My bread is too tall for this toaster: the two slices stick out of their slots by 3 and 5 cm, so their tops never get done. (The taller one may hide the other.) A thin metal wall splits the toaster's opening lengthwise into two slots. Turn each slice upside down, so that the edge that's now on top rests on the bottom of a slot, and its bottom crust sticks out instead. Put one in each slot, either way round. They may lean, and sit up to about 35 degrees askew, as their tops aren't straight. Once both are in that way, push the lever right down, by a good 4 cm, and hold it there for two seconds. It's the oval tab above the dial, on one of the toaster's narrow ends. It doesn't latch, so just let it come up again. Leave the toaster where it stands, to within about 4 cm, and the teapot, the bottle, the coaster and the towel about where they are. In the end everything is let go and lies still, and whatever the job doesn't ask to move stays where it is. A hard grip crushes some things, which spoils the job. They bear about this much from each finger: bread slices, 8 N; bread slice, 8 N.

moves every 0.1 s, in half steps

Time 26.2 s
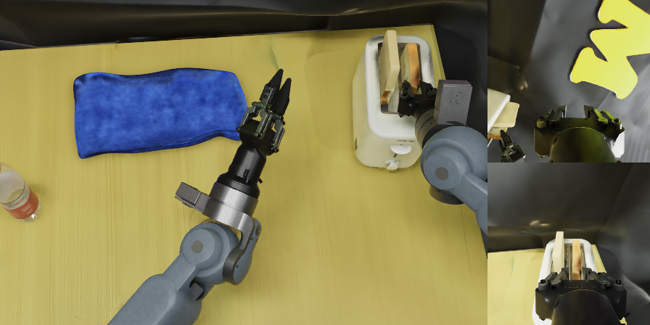C569 R577755391501563578600500498025e636696265 L517715370537477590458410494035e429755239

R508524529500502498495
R506512515500502498495
R499506504500500500495
R502502502500500500495
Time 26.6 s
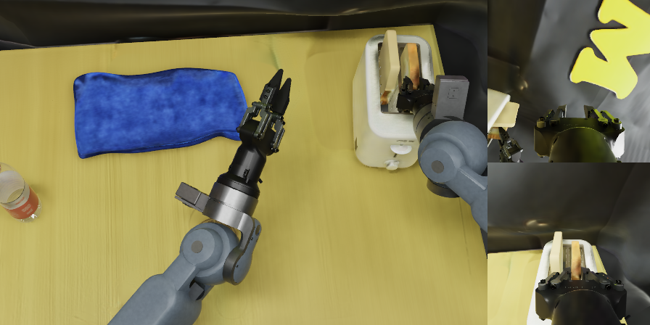C569 R577757393502563578600500498019e634697267 L517715370537477590458410494035e429755239

R502502500500500500495
R502502500500500500495
R502502500500500500495
R502502500500500500495
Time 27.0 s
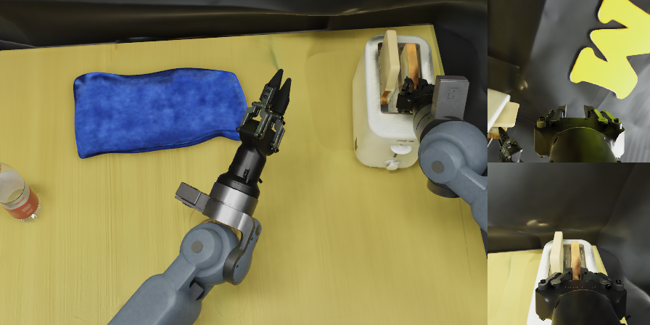C569 R577757393502563578600500498013e634697267 L517715370537477590458410494035e429755239

hold
hold
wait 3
R500490500
R500480500
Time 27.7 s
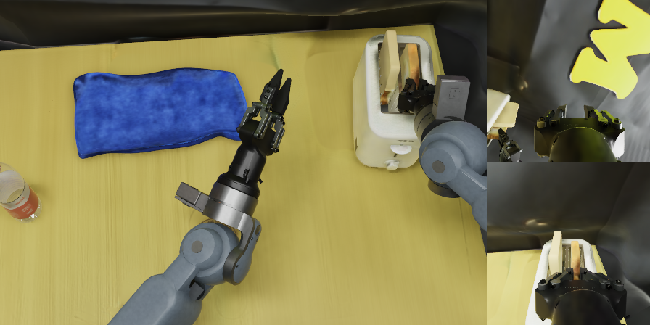C569 R578757393502563578600500498011e635697267 L517715370537477590458410494035e429755239

R500448502
R496420501
R495396505
R494392503
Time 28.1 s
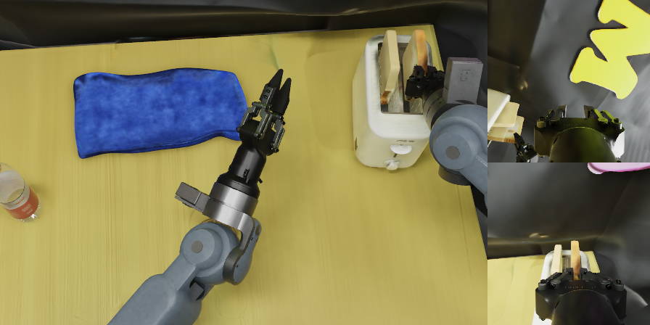C569 R578742393502564577600499497011e635693267 L517715370537477590458410494035e429755239

R496408503
R496430503
R496466499e501478506
R496484501e501482504
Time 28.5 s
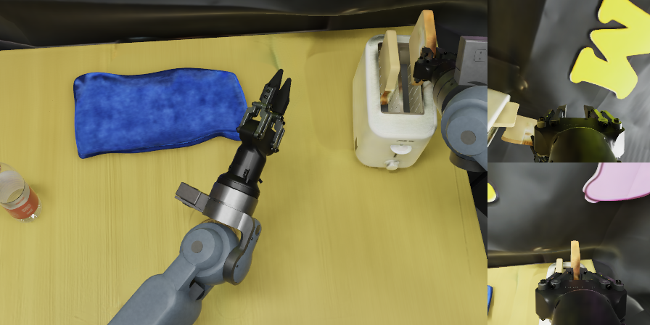C569 R578731394502563578600500497011e636689268 L517715370537477590458410494035e429755239

R496496499
R496496499
R496494499
R496496499
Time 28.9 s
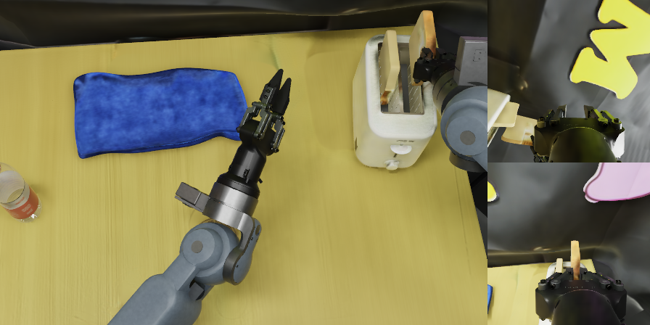C569 R578731393502563578600500498011e636688268 L517715370537477590458410494035e429755239

R498496500
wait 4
R500482500
R500464500499502504500
R490438501506502513500
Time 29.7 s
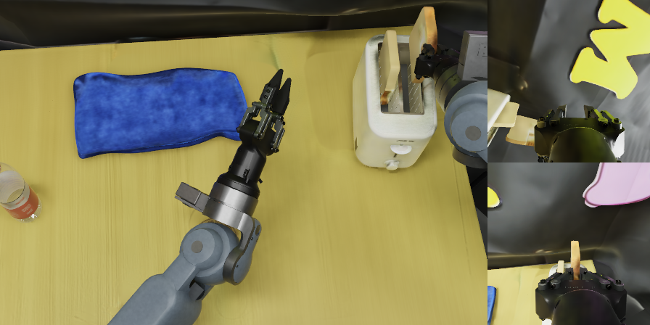C569 R577726393501563578600503497011e636687268 L517715370537477590458410494035e429755239

R480424497510502517500
R459444490514504528500e510486485
R439464486517506539500e511498481
R430492477515506540500
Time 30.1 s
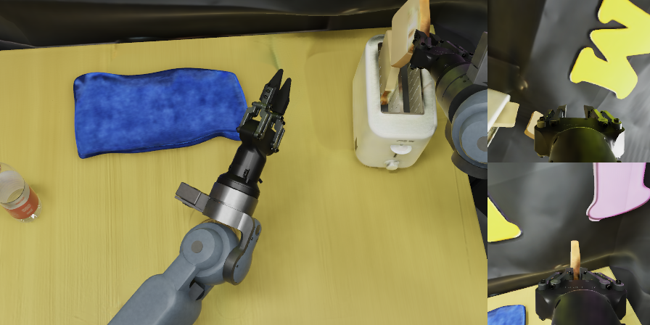C569 R567715392491553585596526494011e638686265 L517715370537477590458410494035e429755239

R423498476518506543500
R421502473518504545500
R423502474518504543500
R425500476518506543500
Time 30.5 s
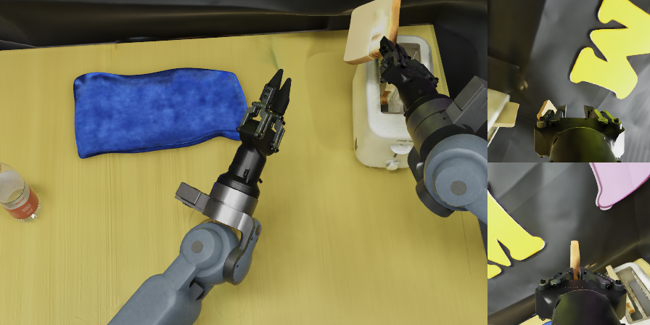C569 R552713388481534592582557496011e638692262 L517715370537477590458410494035e429755239

R417502473516504545500
R417502473516504545500e477566509
R421500475518504545500e466580512
R423504476516504543500
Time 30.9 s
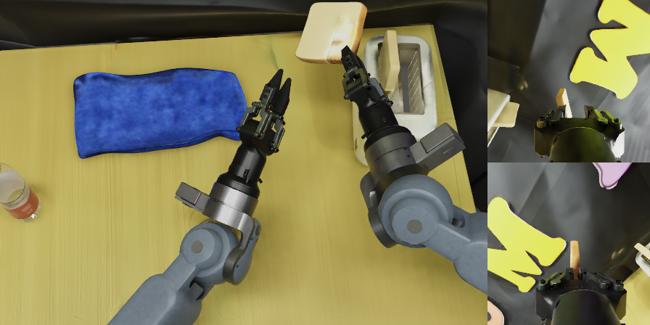C569 R536710384477513596558581503011e633705264 L517715370537477590458410494035e429755239

R429504476515504540500
R444504482510502530500
R463510487506502519500e459580488
R484502496505502509500e472560484
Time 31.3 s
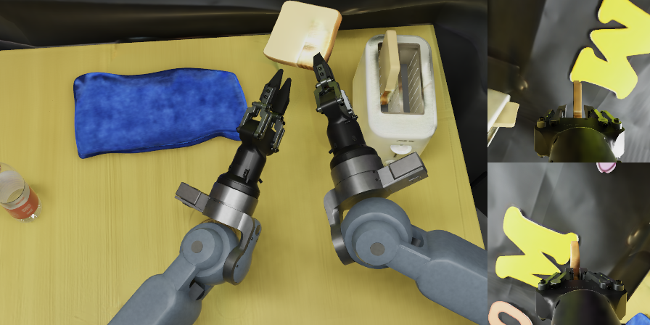C569 R526708381477501597543590509011e626717266 L517715370537477590458410494035e429755239

R498512500
R504504503
hold
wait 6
L505496511500500500495
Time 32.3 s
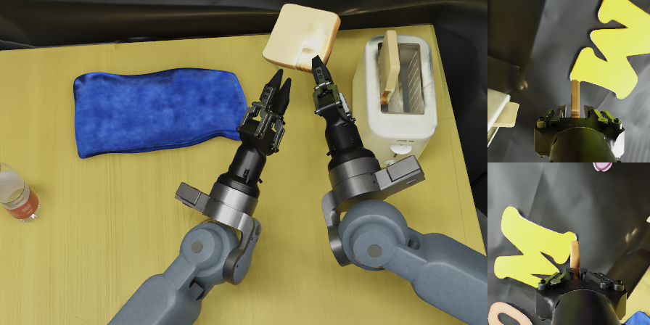C569 R525710381478501597542591509011e624720265 L517715370537477590458410494035e430755240

L509492523500500500495
L517488541500500500495
L521488551500500500495
L518492543500500500495
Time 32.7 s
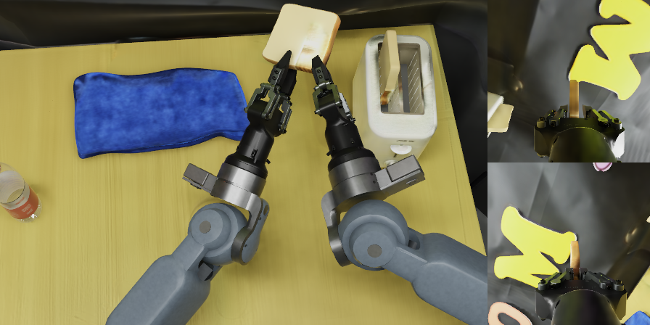C569 R525710381478501597542591509011e624720265 L521712378537476590457410494029e433754246

L514496532498500500495
L508500517498500500495e497490522
L503500506500500500495e490492513
L500502500500500502495
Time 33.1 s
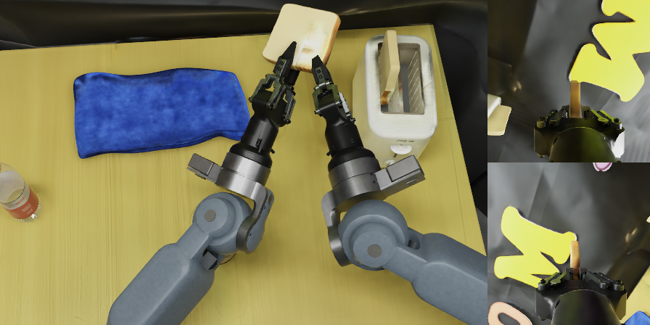C569 R525710381478501597542591509011e624720265 L522712381537477590457410494023e434753250

L500502500500500502495
L500500500500500500495
L502500500500502500495
L502500500500500500495
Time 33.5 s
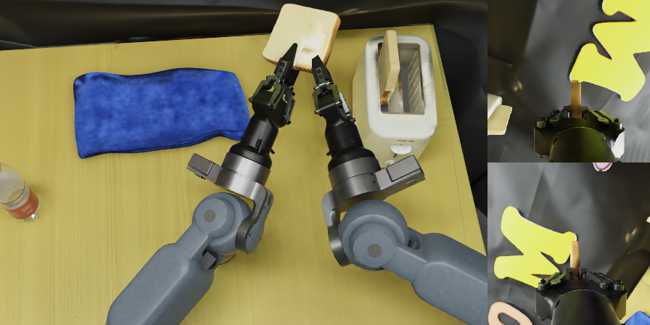C569 R525710381478501597542591509011e624720265 L522712381537477590457410495016e434753250

L498500500500500500495
L500500500500500500495
L500500500500500500495
hold
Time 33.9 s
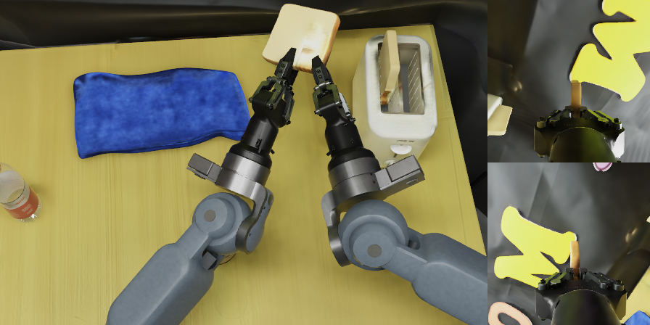C569 R525710381478501597542591509011e624720265 L522712381537477590458410495011e434753250

hold
hold
hold
R502500500500500500525
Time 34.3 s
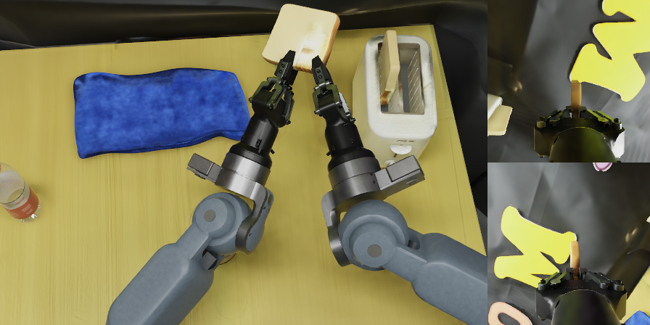C569 R525710381478501597542591509014e624720265 L522712381537477590458410495010e434753250

R502500500500500500525
R500500500500500500518
R500500500498500500505
hold
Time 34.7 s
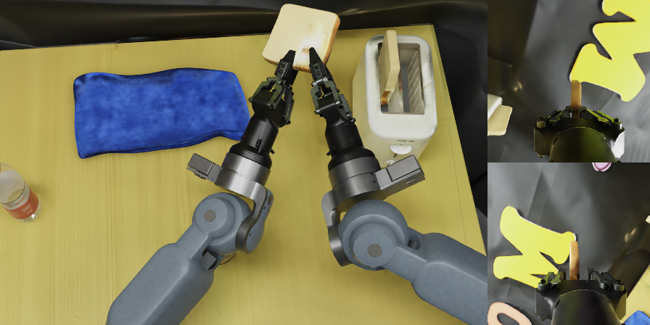C569 R525711381478502597542591508035e624720265 L522712381537477590458410495010e434753250

hold
hold
R502498488
R505498474
R513500447e513524451
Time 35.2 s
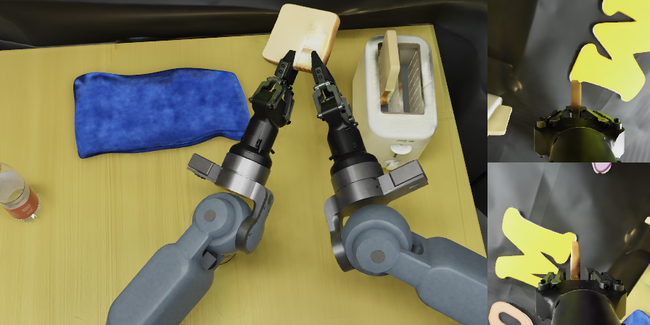C569 R526710379478501597542591508035e625719264 L522712381537477590457410495010e434753250

R518502428e515530431 Le487492510
R513506435 L500500500505498511500e478486515
R509504451 L500498500509496521500
R505500474e497524465 L500502500517490539500
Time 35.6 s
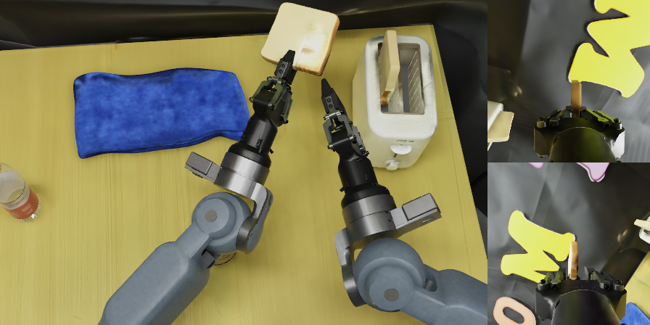C569 R529710366478501597542590508035e629723253 L522712381537477590469406488010e430750253

R499502492e484540470 L502500500525486554500
R500504498 L502500500529482568500
L500502500534478579500
Re484528482 L502498498536478581500e467462534
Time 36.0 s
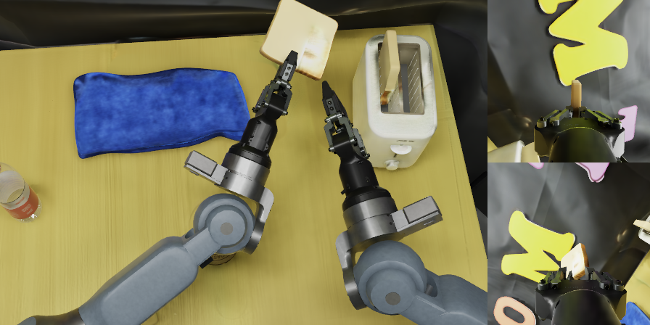C569 R530710366478501597542590508035e627727249 L522713381536475590524409465010e421741261

Re479536477 L504498499536480579500e478470525
L502502500534480579500
L498502502534478581500
L500500500536478581500e481468524
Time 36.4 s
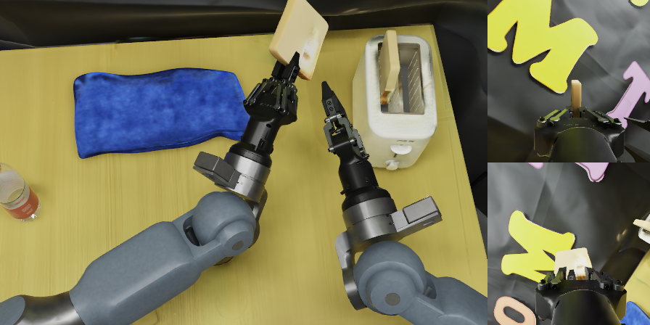C569 R529710366478502597541591508035e625730247 L522713381536474589571445455010e416734267

Re477534477 L502502498536480581500e488476517
Re473538474 L500506500534480579500
R502504500 L498502502534478579500
L500502502534478581500
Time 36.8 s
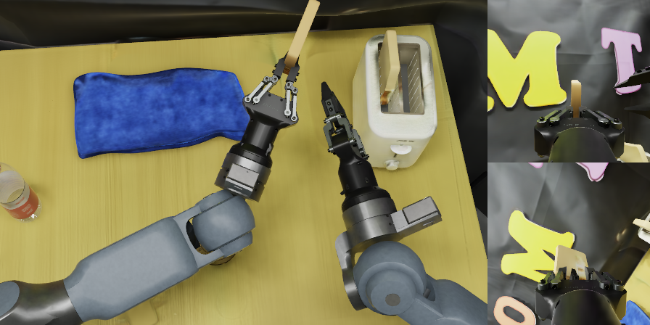C569 R529710366478502597541591508035e622734245 L522714382538473588592518466010e413727272

L502502500534480581500e490470517
Re482524483 L500500500536480581500e490474515
Re480524483 L498504500534478581500
L498504502529482570500
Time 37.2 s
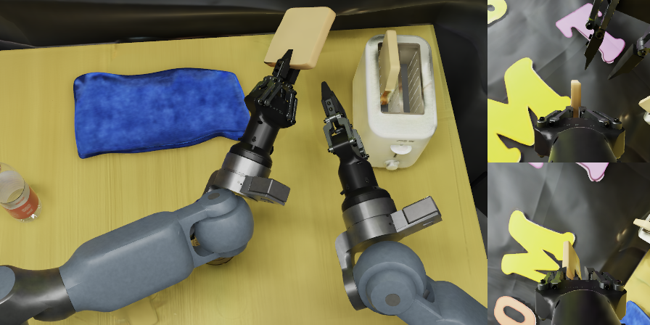C569 R529710366478502597541591508035e620737243 L521714382539474588571570489010e412721276

L500500500526486560500
L500504500518490543500e496476514
L500506500510494528500e497488506
Re489512490 L498508502502496514500
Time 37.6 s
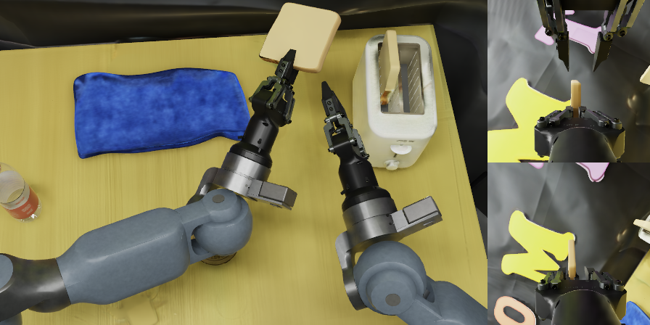C569 R529710366478502597541591508035e620737243 L521713382541473587545589506010e411715279

Re491510491 L498506502
L498504500
L498506502
L500506502
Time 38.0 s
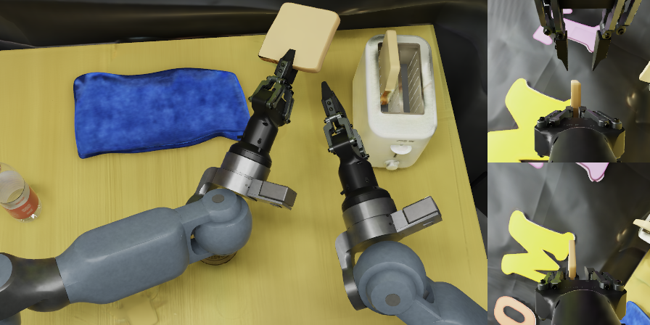C569 R529710366478502597541591508035e619738242 L521713382541474588543590507010e411714280

L500504500
hold
hold
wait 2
R491500519502500500495
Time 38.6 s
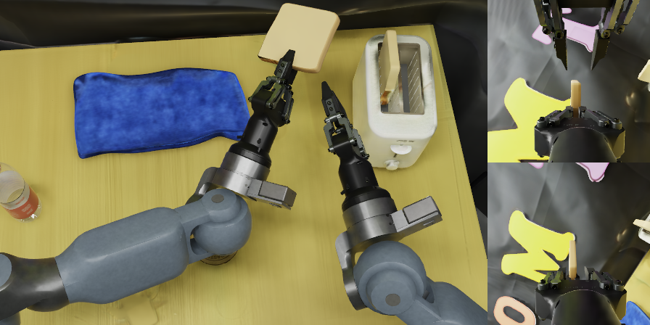C569 R529710366478501597541591508035e618739243 L521714382541475588542590506010e411714280

R483498540502500500495
R478500560500502500495
R477498568500502500495
R483500554500500500495
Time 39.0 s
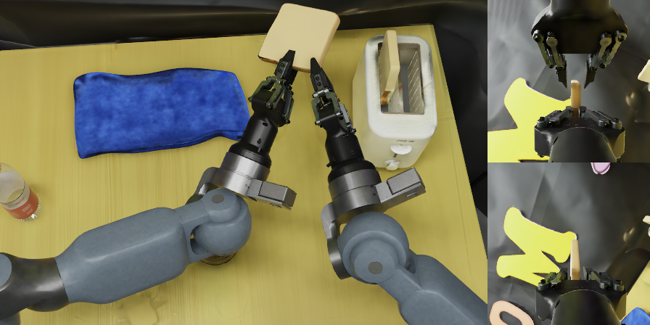C569 R525710378479501598541591508029e611742251 L521714382541475588543590506010e411714280

R491502539500500500495e473510523
R495502520500500500495e481510508
R499498508502500500495
R500496502502500500495
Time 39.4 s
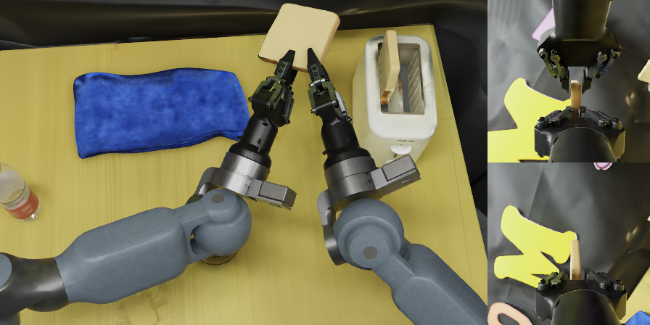C569 R524710381478501598541591509023e608743253 L521714382541475588543590506010e411714280

R500500500500500500495
R500498500500500500495
R500498500500500500495
R500498500500500500495
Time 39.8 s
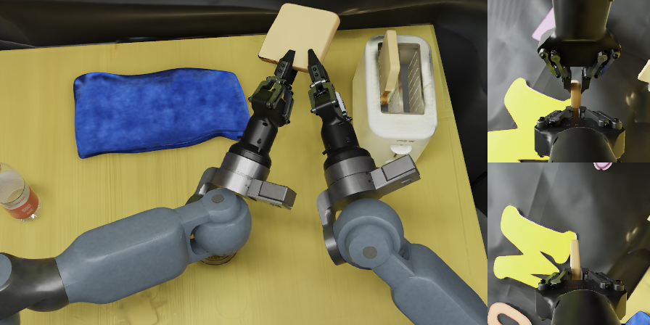C569 R524710381478501598541591508016e608743253 L521714382541475588543590506010e411714280

R500498500500500500495
R500498500500500500495
R500498500500500500495
hold
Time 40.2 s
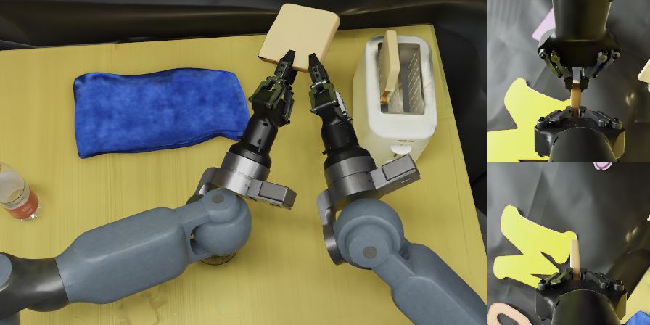C569 R524710381478501598542591508011e608743253 L521714382541475588543590506010e411714280

hold
hold
hold
L500500502500500500540
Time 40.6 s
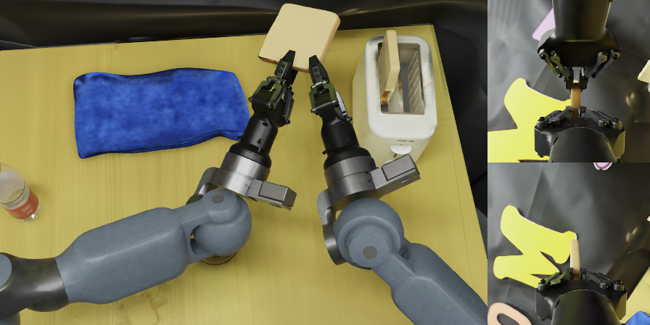C569 R524710381478501598542591508010e608743253 L521713382541475588543590506016e411714280

L500500502500500500540
L500500500500500500529
L500502500500500500510
hold
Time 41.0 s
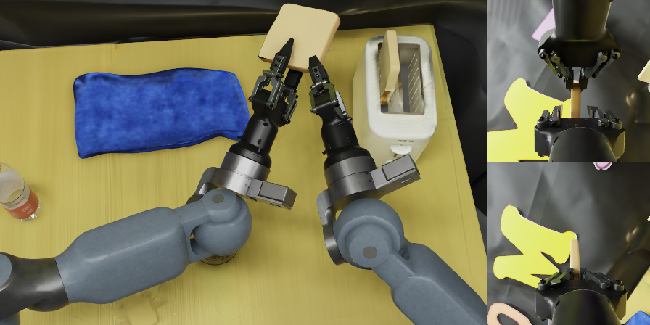C569 R524710381478501598542591508010e608743253 L521713382541475588543590506049e411714280

hold
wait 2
L495502491
L492504483
L483512459
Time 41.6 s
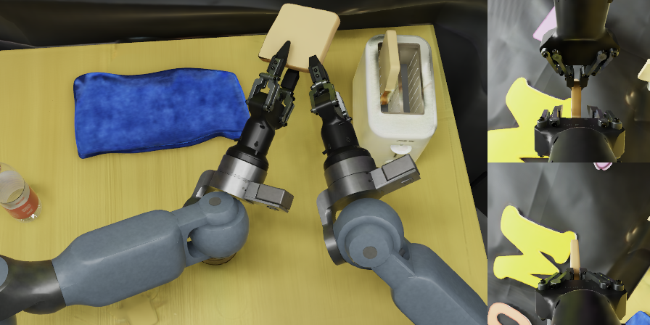C569 R524710381478501598542591508010e608743253 L519714380541475588542590506049e409714278

L480516441
R504500501498500498500 L476522426
R508502501499500494500 L474520420
R526502503494498485500 L472522422e463522447
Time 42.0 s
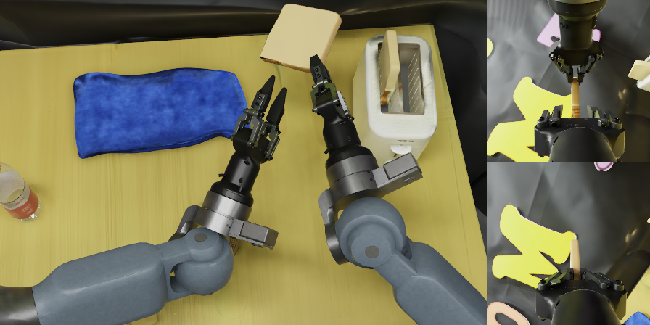C569 R525710381478502598543590508010e609742254 L513718368541475588542590507049e402716271

R539504507489496476500 L474520424e465522445
R561494512488496466500 L481514445
R569500513485494460500 L489506462
R579496515484494457500 L497500479
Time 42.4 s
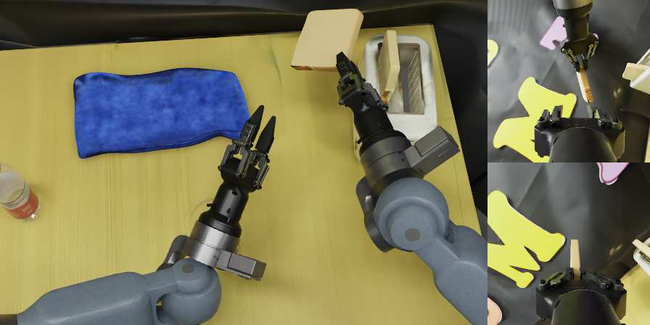C569 R537713383476521595566575500010e621730256 L509721356541475588542590506049e396718263

R581500515482494455500 L499502492
R584500517484494455500e537442513
R586502520482496455500e526450516
R586502520482496455500
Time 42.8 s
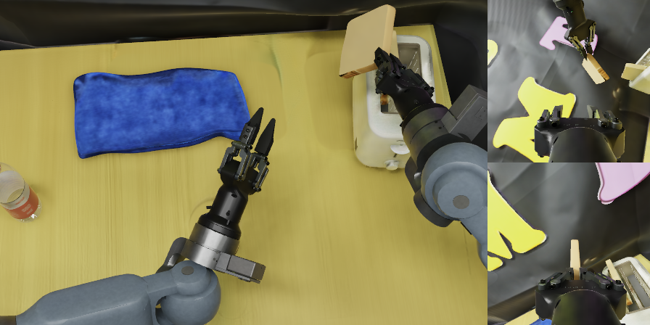C569 R554715385481541589587549496010e629718260 L509721356541475588542590506049e396718263

R586498520482494455500
R584508517482496455500
R582510517482496455500 Le501510492
R567526513481496461500e516442518 Le501510492
